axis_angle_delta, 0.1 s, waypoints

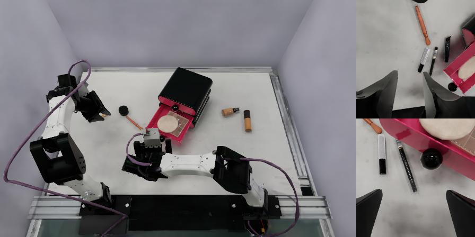R 216 106 101, 86 1 -51, 4 -100 5, 88. L 352 332 164, 42 -27 -87, 41 -79 45, 38. Camera -147 7 965, 51 0 -86, 0 -100 0

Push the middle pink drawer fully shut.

right position: 1.3 -0.4 0.1; rotation: 0.61 -0.73 -0.30 3.4; gripper: 8.8
left position: 0.0 0.0 0.0; rotation: -0.78 0.62 -0.06 0.2; gripper: 3.8
